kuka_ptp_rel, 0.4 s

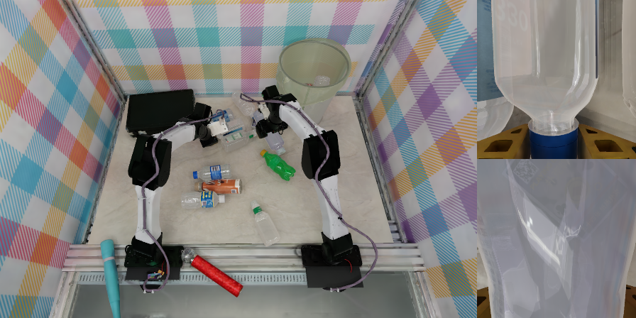R joints 20 138 124 -61 -1 -5, 497 -120 55, 23 10 -97, 42 -91 1, 63. L joints -19 125 89 -23 3 50, 497 128 26, 45 -21 -87, -86 -39 -34, 29. Camera -159 -1 970, 50 1 -87, 0 -100 -2

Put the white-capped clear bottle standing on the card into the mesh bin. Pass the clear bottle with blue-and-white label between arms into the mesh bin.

R: PTP_REL {A1 0.84, A2 -6.54, A3 -1.65, A4 0.86, A5 0.07, A6 0.70}
R: GRIP(39.3)
L: PTP_REL {A1 0.14, A2 -0.49, A3 0.14, A4 -1.77, A5 0.67, A6 -1.19}
L: GRIP(5.1)
